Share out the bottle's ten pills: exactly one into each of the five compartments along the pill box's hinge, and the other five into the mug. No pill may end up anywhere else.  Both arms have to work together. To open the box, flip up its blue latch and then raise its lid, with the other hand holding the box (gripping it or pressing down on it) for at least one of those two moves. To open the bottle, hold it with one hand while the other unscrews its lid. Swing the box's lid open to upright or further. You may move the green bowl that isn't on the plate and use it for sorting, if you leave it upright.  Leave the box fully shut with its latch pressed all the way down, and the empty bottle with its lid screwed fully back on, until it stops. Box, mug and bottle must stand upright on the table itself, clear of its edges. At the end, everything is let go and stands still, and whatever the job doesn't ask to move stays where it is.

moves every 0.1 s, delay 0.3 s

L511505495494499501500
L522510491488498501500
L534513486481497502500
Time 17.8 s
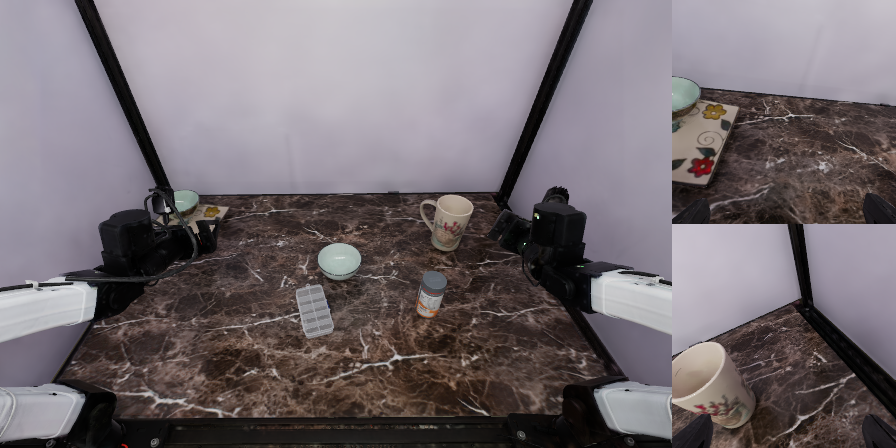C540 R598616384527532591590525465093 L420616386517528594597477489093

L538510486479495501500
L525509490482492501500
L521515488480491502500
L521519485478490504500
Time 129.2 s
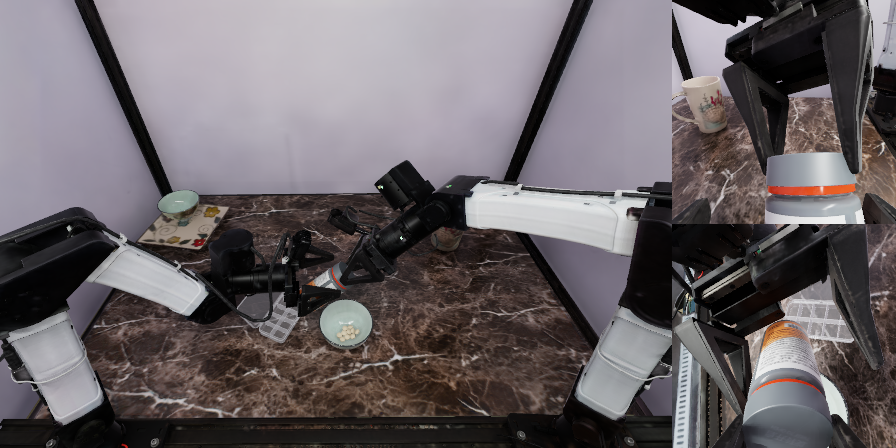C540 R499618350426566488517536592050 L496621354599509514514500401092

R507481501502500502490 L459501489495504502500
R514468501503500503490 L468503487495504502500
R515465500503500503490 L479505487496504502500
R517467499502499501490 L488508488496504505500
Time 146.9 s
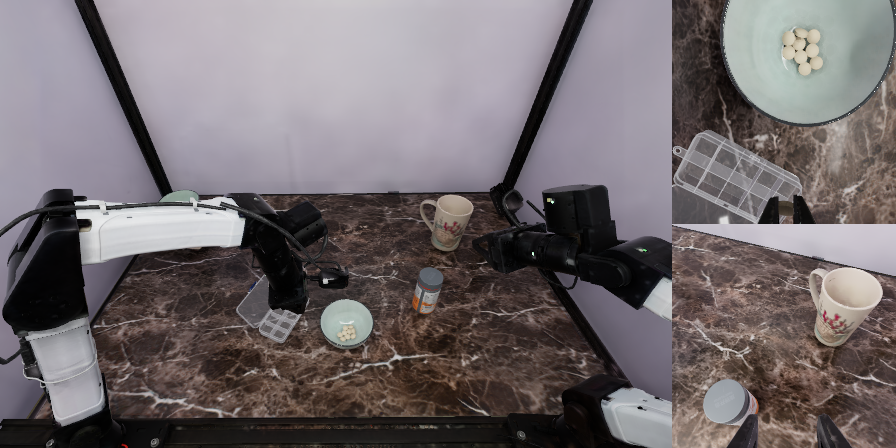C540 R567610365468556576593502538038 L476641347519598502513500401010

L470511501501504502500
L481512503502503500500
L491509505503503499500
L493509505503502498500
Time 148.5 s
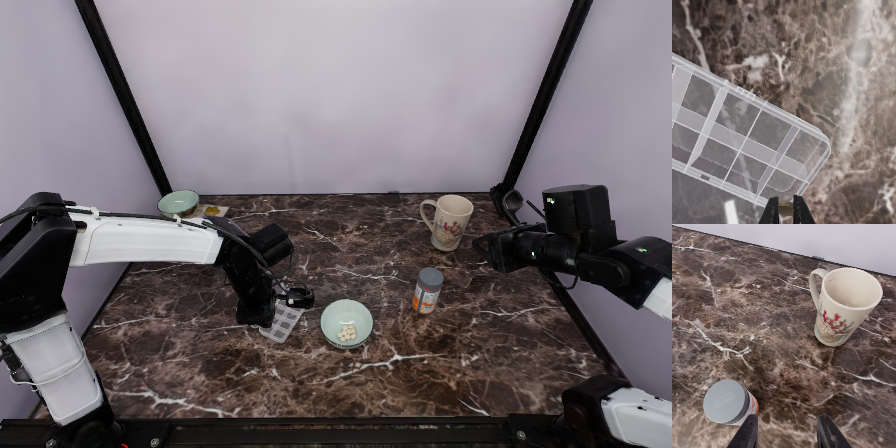C540 R567610365468556576593502538038 L459654347512599502509501400010

L495502500
L495502500
L496501499
hold
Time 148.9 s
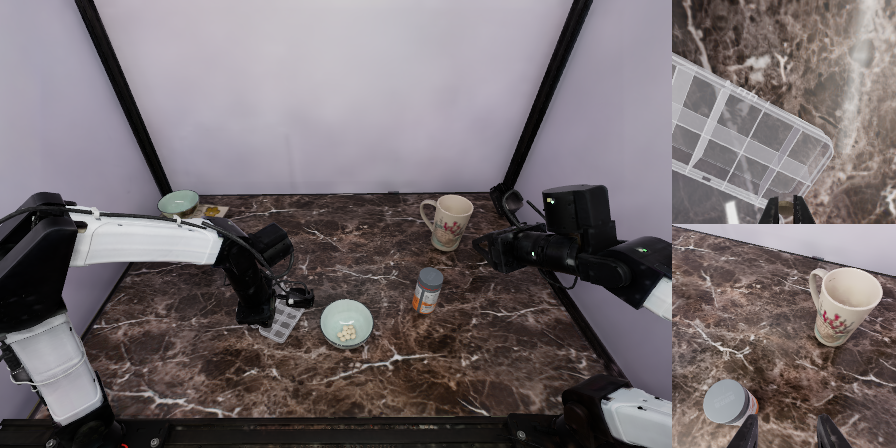C540 R567610365468556576593502538038 L459655347512599502509501400010

hold
hold
hold
hold
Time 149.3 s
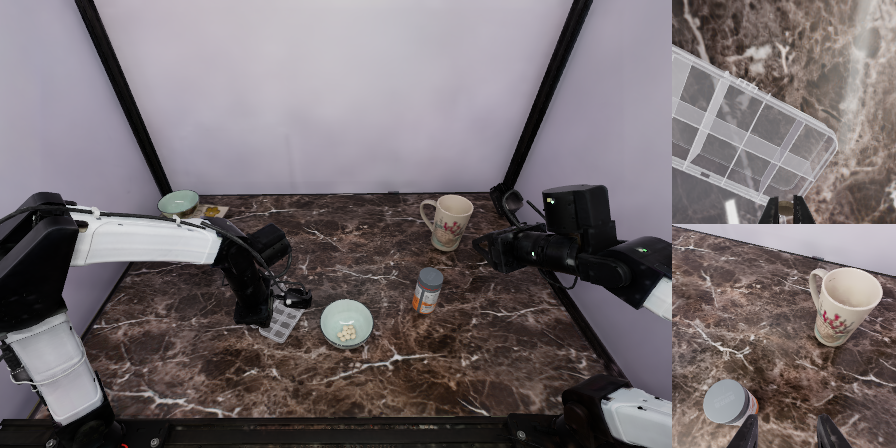C540 R567610365468556576593502538038 L457655348512599501509500400010

L502496500
L504493501500499501500
L504496501
L504499502
L504501503
L504501503
L504500503
L504499503
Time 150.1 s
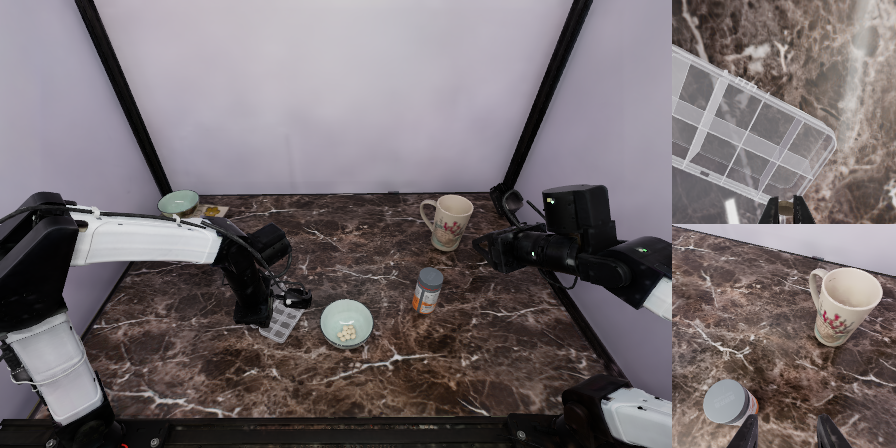C540 R567610365468556576593502538038 L457655348511599501509500400010

L504498503
L504498503
L504498503
L504497503
L503497503
L502498501
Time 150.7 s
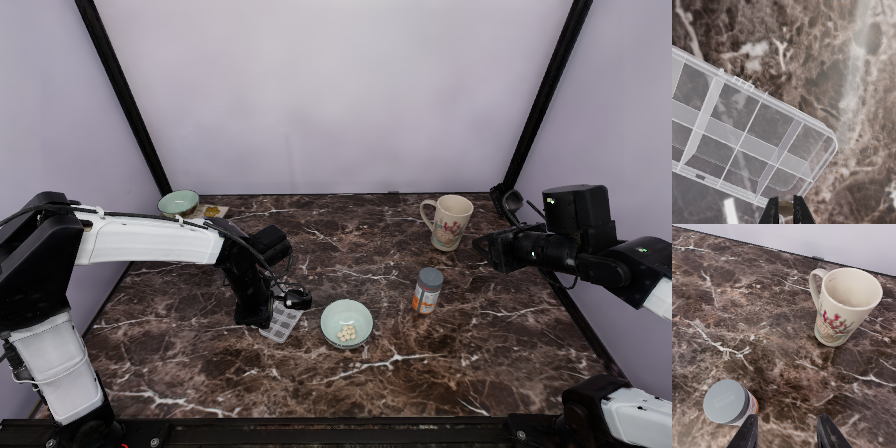C540 R567610365468556576593502538038 L457656347510599500509499400010

hold
hold
hold
hold
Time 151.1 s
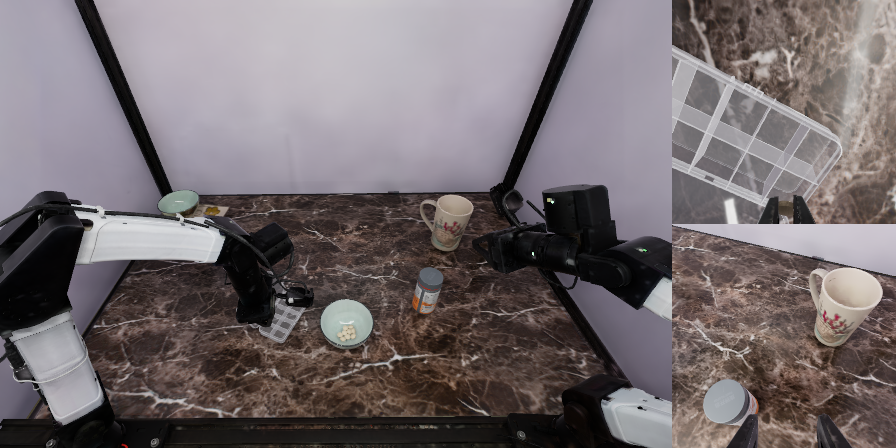C540 R567610365468556576593502538038 L458655348511599501510500401010

hold
L499500500499500500507
L499500500499500500507
L499500500499500500506
hold
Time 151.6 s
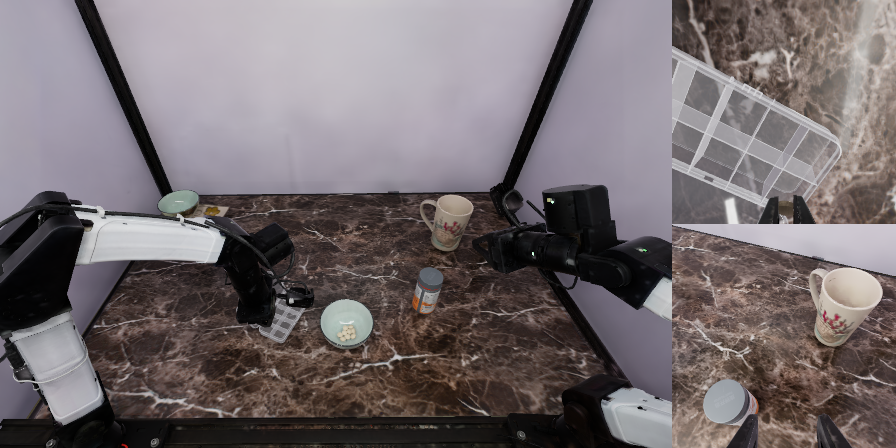C540 R567610365468556576593502538038 L458655348511599502510501401011

hold
hold
L503484500501498498500
L506466500502496496500
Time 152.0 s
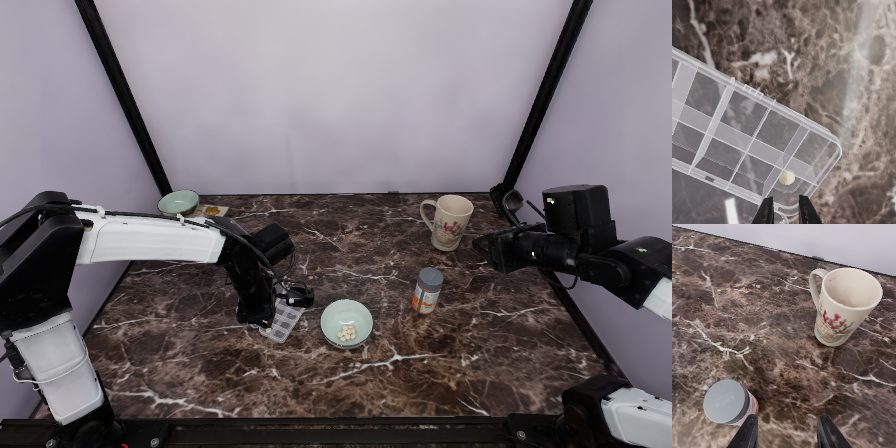C540 R567610365468556576593502538038 L458655348511599502510501401017

L515455498504489493500
L522449495506482491500
L528452491506477490500
L530457491506474490500
L529472493505471492500
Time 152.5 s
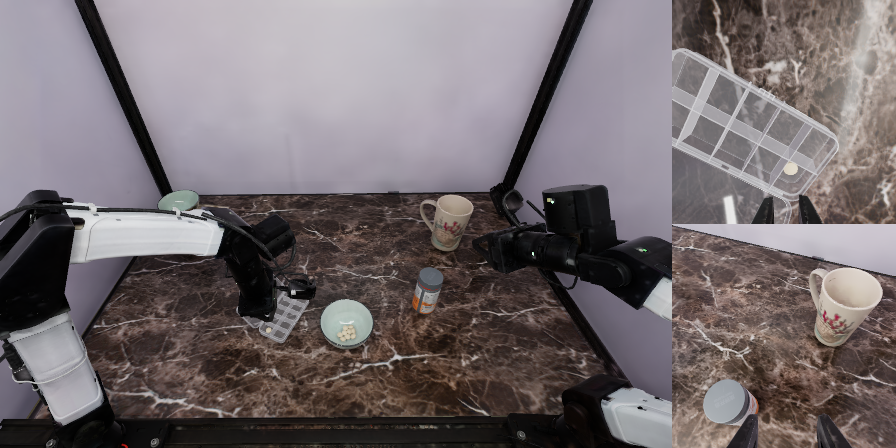C540 R567610365468556576593502538038 L461649349512599503515501401017

L529483495505469493500
L531489496506469492500
L535492499507468491500
L538496502508468490500
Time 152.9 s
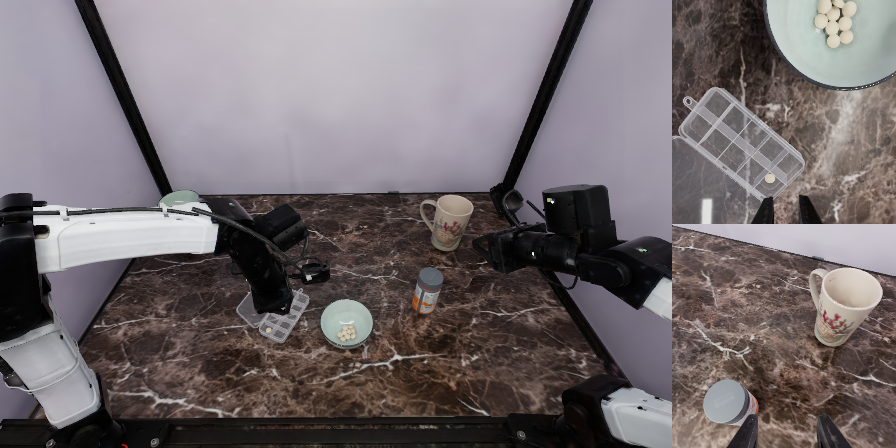C540 R567610365468556576593502538038 L470639346519598511535503406017

L540497504509468489500
L541497504509468488500
L543496504510468488500
L544501505510468487500
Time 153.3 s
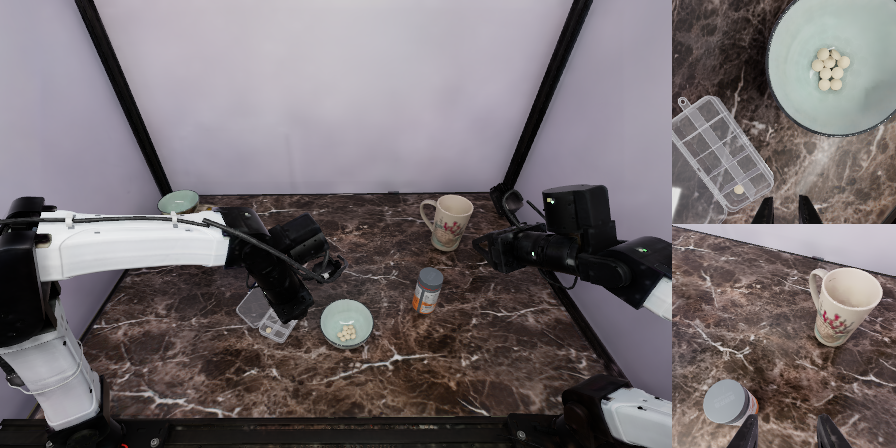C540 R567610365468556576593502538038 L479638342519596519558505418017

L544507505510469488500
L537510505509474489500
L532509506509478490500
L521501508508484491500
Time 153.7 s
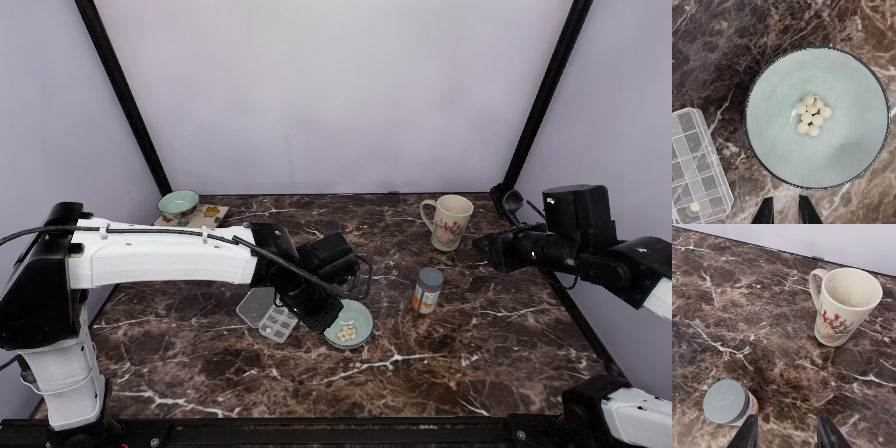C540 R567610365468556576593502538038 L491640340519594529577505436017

L514494509507489493500
L509491509506493494500
L508491508506495495500
L507493507505497496500
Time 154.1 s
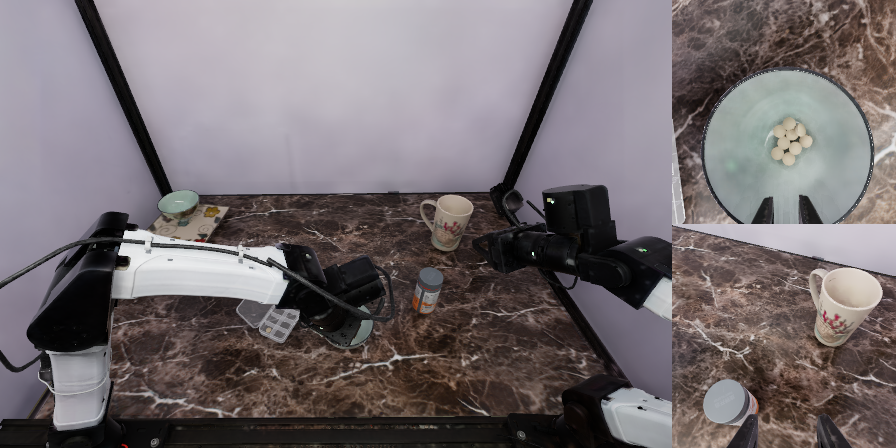C540 R567610365468556576593502538038 L498645340517592536587504450017

L506494506505498496500
L506495504504498497500
L505496503503499498500
L503497501
